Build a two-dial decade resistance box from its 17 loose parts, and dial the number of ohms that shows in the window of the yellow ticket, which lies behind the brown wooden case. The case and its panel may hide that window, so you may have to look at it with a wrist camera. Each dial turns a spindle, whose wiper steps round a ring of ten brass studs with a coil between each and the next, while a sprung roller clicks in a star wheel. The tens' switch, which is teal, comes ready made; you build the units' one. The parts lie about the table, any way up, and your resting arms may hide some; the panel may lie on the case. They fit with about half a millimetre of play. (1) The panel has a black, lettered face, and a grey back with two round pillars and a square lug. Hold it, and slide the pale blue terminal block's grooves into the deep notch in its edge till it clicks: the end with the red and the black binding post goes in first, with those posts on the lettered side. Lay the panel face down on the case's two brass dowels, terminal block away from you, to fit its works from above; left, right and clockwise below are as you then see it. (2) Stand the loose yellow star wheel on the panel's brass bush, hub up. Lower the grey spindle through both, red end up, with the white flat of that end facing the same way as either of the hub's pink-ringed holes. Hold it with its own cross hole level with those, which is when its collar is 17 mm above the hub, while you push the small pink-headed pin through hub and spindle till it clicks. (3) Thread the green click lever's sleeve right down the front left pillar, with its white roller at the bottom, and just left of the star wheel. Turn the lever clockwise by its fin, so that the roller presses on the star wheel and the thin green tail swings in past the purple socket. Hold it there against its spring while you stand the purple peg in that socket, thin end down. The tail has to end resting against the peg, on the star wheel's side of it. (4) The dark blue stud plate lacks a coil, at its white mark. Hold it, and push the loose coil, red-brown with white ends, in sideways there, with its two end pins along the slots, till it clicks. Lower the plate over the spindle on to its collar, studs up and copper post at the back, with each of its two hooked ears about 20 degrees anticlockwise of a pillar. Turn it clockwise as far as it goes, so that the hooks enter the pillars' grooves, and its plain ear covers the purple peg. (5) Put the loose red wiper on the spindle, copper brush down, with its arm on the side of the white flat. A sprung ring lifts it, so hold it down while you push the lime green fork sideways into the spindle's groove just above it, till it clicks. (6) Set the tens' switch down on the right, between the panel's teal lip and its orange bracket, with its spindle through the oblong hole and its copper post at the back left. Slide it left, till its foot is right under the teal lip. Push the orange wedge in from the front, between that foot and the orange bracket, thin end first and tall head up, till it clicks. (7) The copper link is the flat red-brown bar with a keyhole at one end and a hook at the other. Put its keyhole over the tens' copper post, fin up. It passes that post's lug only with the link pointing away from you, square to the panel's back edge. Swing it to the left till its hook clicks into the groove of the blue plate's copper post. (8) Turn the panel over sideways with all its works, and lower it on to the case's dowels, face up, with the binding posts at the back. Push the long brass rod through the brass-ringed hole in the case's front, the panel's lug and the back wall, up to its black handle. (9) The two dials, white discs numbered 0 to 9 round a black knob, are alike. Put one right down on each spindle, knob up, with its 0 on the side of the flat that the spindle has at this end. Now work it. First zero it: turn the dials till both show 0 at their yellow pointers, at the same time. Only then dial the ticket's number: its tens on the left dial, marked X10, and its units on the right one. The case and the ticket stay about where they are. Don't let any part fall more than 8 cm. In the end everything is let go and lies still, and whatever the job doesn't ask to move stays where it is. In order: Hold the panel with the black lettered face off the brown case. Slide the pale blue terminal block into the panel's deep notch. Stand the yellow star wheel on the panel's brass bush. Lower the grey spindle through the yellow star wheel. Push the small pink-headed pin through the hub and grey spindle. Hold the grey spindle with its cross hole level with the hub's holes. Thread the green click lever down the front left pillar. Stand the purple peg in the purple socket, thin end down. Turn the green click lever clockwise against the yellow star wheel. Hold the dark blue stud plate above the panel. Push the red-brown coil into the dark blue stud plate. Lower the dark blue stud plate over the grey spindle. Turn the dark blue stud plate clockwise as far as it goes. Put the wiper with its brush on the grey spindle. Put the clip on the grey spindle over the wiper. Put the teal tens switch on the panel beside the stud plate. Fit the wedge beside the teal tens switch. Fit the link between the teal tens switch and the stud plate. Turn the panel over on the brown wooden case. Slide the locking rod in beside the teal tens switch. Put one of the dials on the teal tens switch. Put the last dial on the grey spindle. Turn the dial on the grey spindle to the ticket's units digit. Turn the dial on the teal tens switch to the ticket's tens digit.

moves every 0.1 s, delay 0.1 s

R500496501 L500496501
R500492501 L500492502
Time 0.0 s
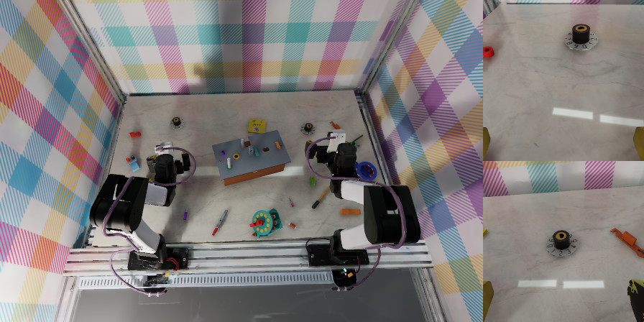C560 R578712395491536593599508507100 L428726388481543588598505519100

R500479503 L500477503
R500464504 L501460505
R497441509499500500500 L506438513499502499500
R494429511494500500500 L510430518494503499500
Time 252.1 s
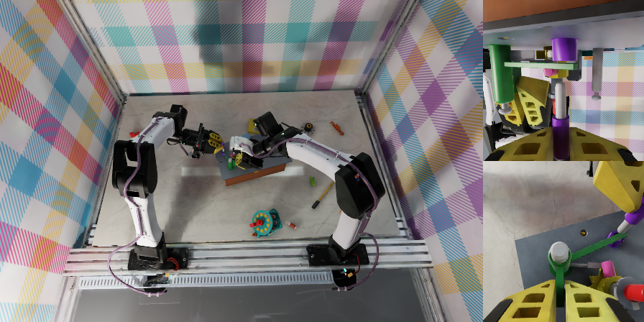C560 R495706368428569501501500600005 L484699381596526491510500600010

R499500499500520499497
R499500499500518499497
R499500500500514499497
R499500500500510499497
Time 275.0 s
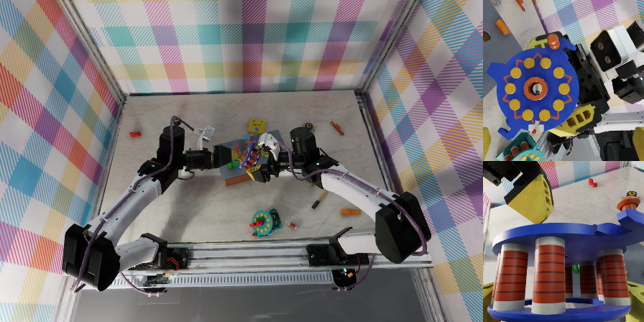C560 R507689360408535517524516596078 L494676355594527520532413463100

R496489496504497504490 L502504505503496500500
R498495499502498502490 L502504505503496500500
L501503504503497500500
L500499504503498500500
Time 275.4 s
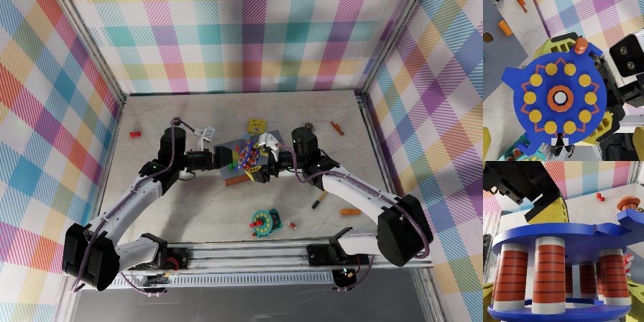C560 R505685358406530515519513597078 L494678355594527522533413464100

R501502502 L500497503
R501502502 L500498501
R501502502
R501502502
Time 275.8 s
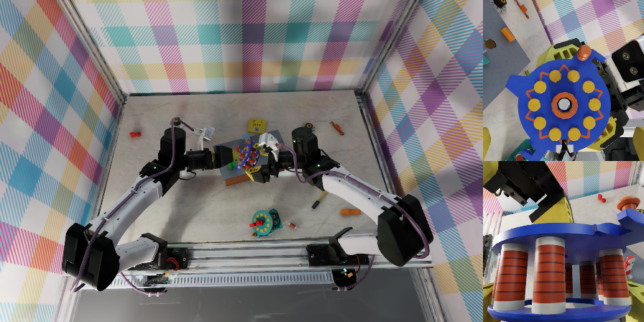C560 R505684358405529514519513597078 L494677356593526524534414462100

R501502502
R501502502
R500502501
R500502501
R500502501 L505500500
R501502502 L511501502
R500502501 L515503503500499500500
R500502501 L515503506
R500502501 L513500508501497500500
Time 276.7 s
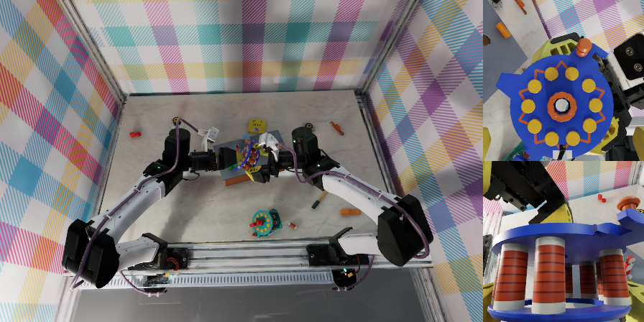C560 R505684358405529514519513597078 L498678355594527522534414462100

R500502501 L509499508501497500500
R500502501 L508499508
L508498508
R500502501 L509497508
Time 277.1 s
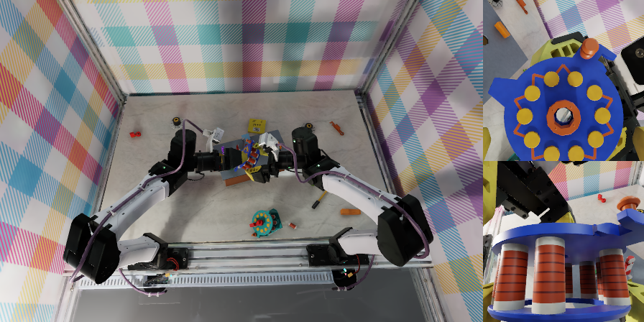C560 R505684358405529514519513597078 L501680356593528523535414462100

L508497508
L507495508
L505493507501498498500
L504492507501498498500
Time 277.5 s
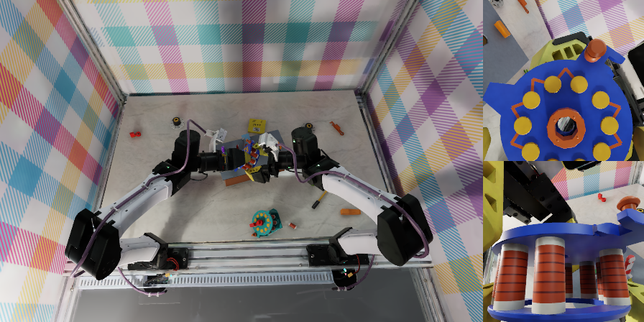C560 R505685358406530514519513597078 L503681357593528523535414462100

L503492506
L502493506
L502493506
L502494505
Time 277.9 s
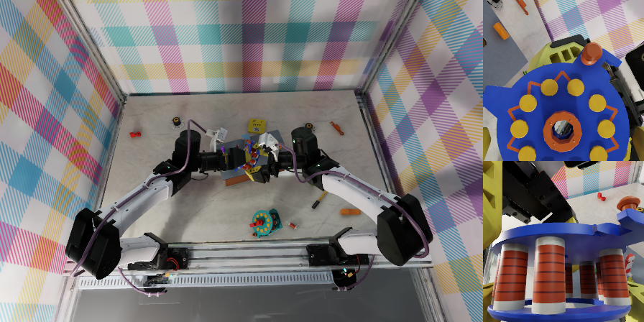C560 R505685358406530514519513597078 L503681357593528524535414462100

L502494505
L501493503
L501495502
L500498501
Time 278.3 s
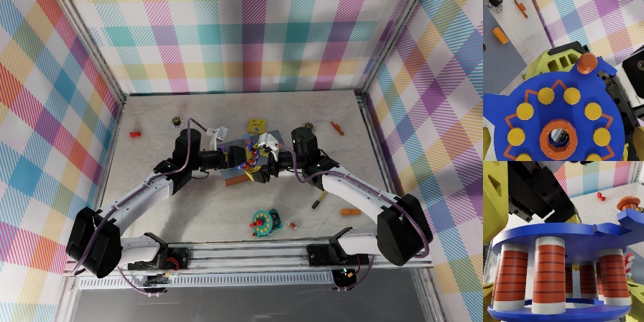C560 R505685358406530514519513597078 L503679358593527525535414462100

hold
hold
hold
L500501500500500500460
L500501500500500500460
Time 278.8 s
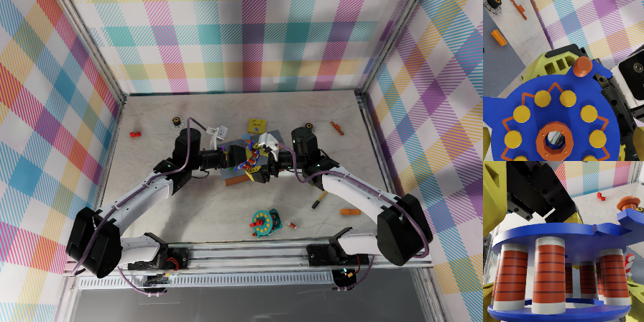C560 R505685358406530515519513597078 L503680359593527526535414462092

L501498498500501499460
L501498498500501499460
L501498498500501499460
L501498498
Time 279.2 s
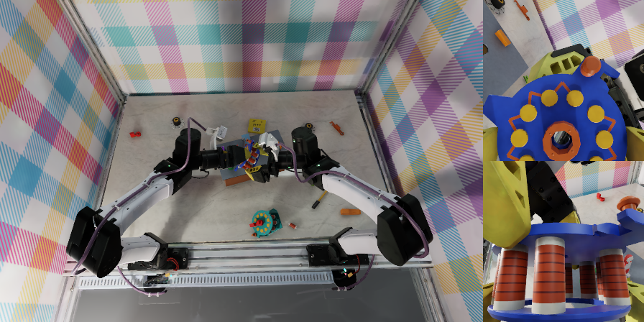C560 R505685358406530515519513597078 L503680359593527526536414463084

L501498498
L500498498
L500498498
L501498498
L501498498
L500498498
L500498498
L500498498
L500498498
L500499498
L500499498
L500499498
R500500500500500500519 L500498498
R500500500500500500519 L500499498
R500500500500500500517 L500499498
L498503501
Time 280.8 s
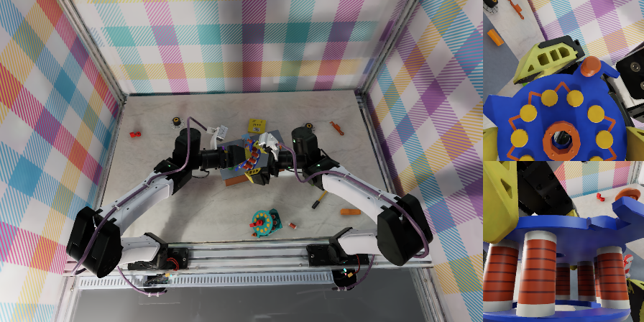C560 R505685358406530515519513597095 L504678358594524523532414461084

L497506502499498503490
L497507502499498503490
R504499500 L497507502499498503490
R509498501 L497507502499498503490
R514495498 L497507502499498503490
R518492496 L498506503500498503490
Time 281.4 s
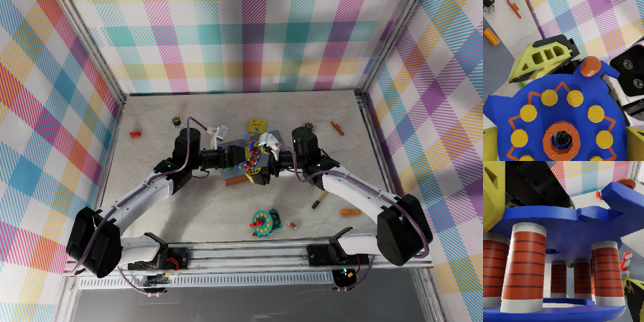C560 R506685358406531515520514597095 L504678358594525524532414462084

R522488492 L498504501
R526485489503498502500 L499502500
R521495481498500498487
R514507472492501493487
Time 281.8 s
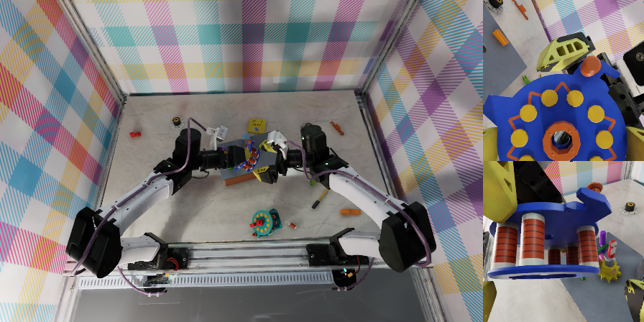C560 R513683359407531518523514596092 L503680358593527525535414463084

R507523465486502488480 L501498500
R505535464483504484486 L501497500
R508542465482507481480 L501497500
R513546465482510479486 L501497500
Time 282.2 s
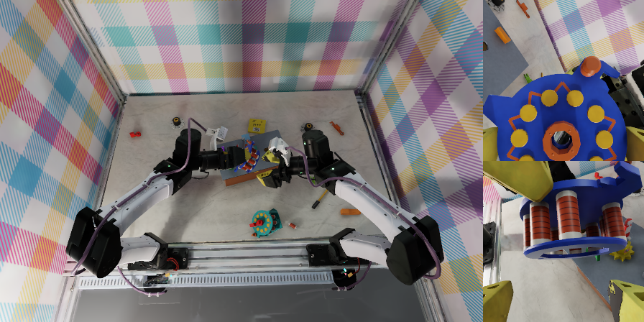C560 R514686351410542516526520595067 L503680358593528525536414463084

R518546465483511478480 L501497500
R522544466485512477486 L501497500
R527543467486512476480 L501497500
R531542468488511475486 L501497501
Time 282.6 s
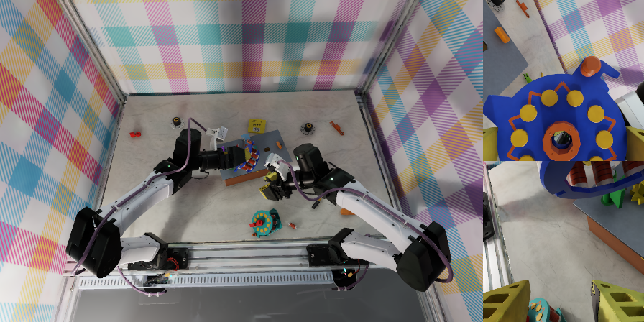C560 R517697341422561514537526589041 L503680358593528525536414463084

R527533477491509481493 L501497501
R530532477493509480500 L501497501
R533532475494509479500 L501497501
R529526477495507482500 L500497501
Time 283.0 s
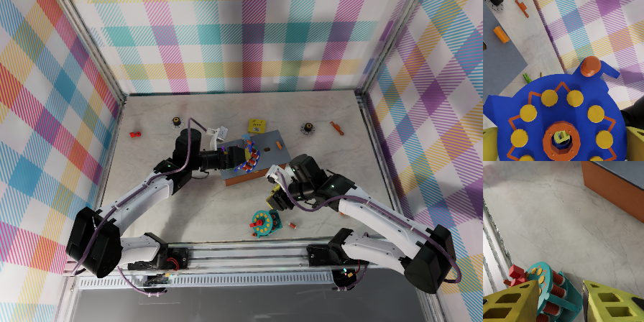C560 R523705334436576515548524585031 L503680358593528525535414462084

R534527478496507481500 L500498501
R539528479497508478500
R534524481498506482500
R536524482499506481500
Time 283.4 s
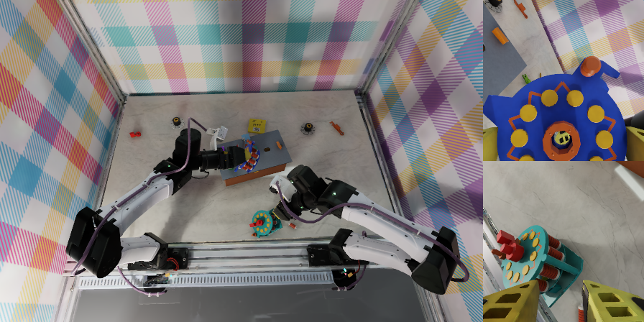C560 R530711328451586515554517582031 L503680358593527525535414462084

R538525483500507481500
R532521486499505484500
R531522489500505485500
R528523492501505487500
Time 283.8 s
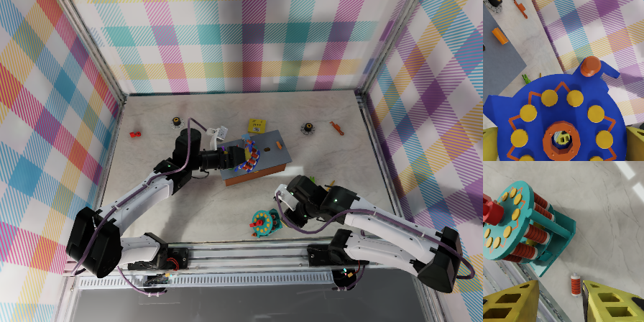C560 R538716323464592516559509580031 L503680358593527525535414462084

R526523491501504488500
R521522493501503491500
R515519496501503494500
R512518497500502496500
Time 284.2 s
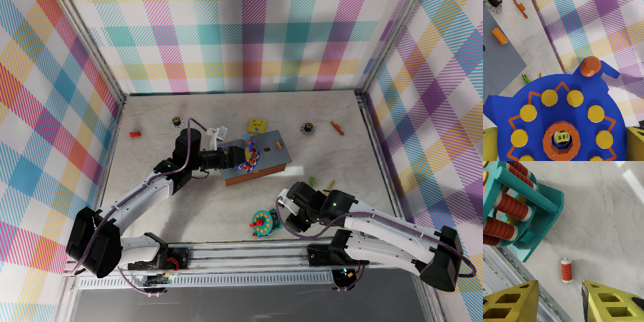C560 R543721322473595517561503579031 L503680358593527525535414462084

R508516499501502498500
R504511500
R502510502
R501510502503501501500
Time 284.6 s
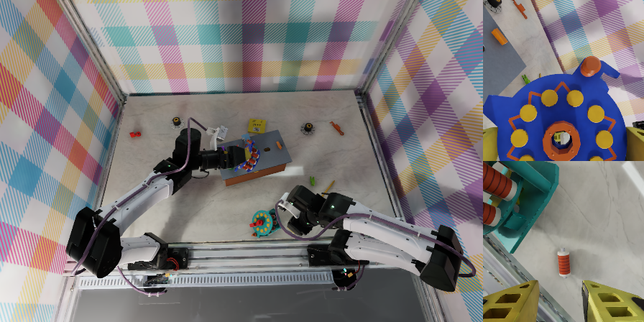C560 R545725320476596516561502579031 L503680358593527525535414462084

R501511502503501501500
R502510502
R500506502
R500504502
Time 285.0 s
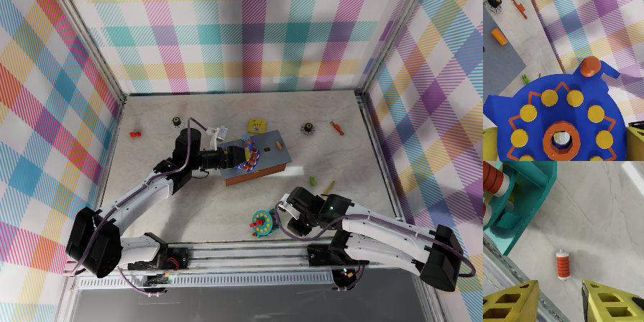C560 R545728320477596516561502579031 L503679358593527525535414462084

R500503502
R501504502
R502504502
R502503501
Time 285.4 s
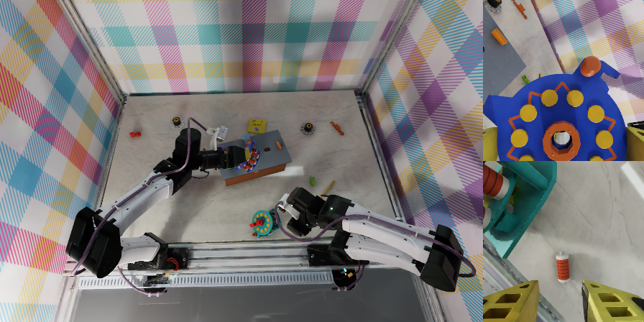C560 R545728321476596517561501579031 L503679358593527525535414462084

hold
hold
hold
hold
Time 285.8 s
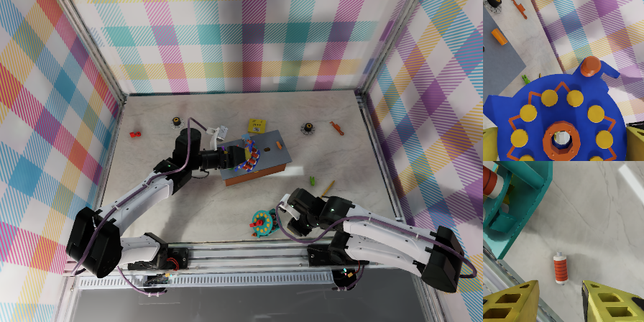C560 R546729321476595519562500578031 L503679358593527525535414462084

hold
R500506500497503497495
R500511500496506495495
R500516499494508493492
R501519499493509492494
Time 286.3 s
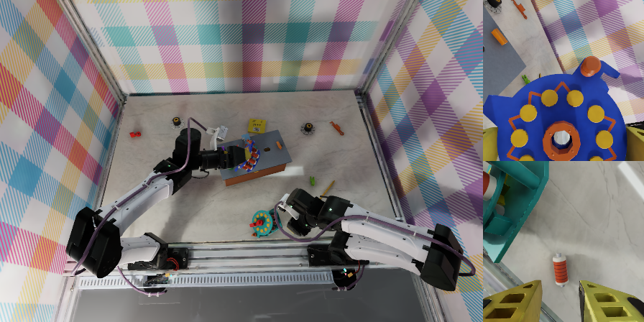C560 R546730321478596518564500577025 L503679358593527525535414462084

R501513500495507495500
R500511501498505498500
R500511501
R501513500
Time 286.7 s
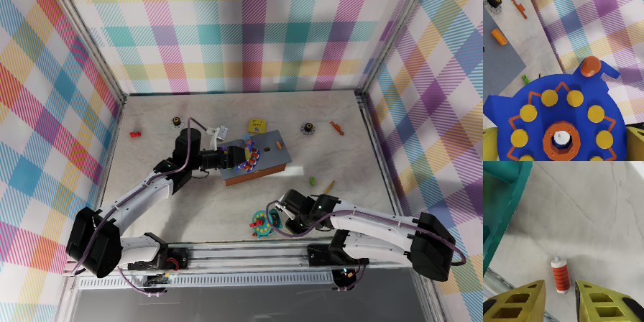C560 R546735321484598515569500572021 L503679358593527525535414462084

R501510500
R500508500
R500508500
R501510500
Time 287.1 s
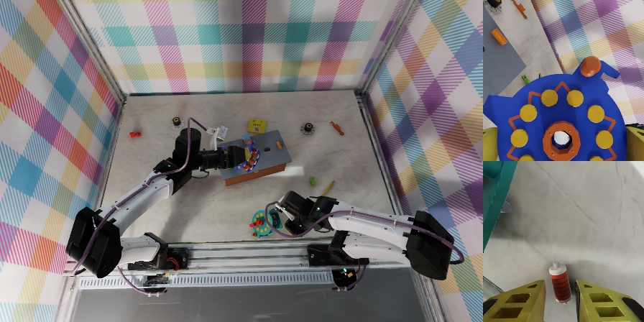C560 R545738321484598515570500572021 L503679358593527525535414462084

R502510499
R502509500
R501506500
R501504500
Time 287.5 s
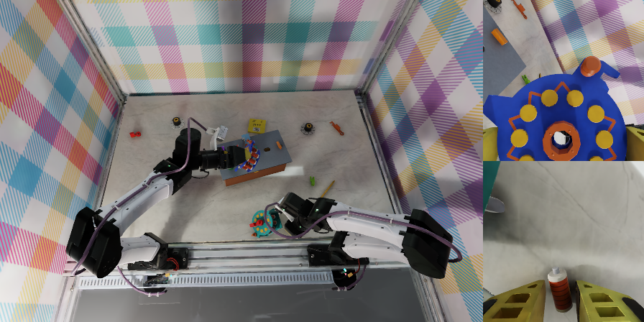C560 R546740321484598515570500572021 L503679358593527525535414462084

R502503500
R502503500
R502503500
R501503500
R502503499
R502503499
R502503500
R502503500
R502503499
R501503500
R502503499
R501503500499500499479
R502503500499500499479
